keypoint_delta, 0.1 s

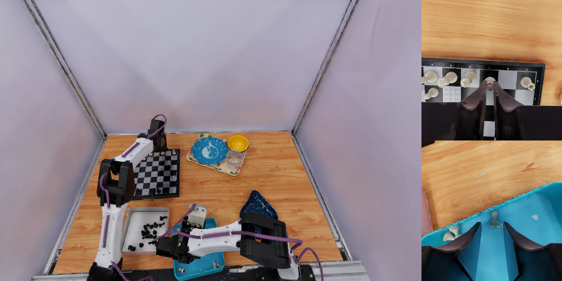R -61 850 277, 7 64 76, 98 11 -18, 32. L -250 825 682, -9 76 65, 99 1 13, 9. Camera 886, 1 74 67, 100 -1 0

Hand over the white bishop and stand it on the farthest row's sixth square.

R502508501499500501508499499 L497506502494501499508501501
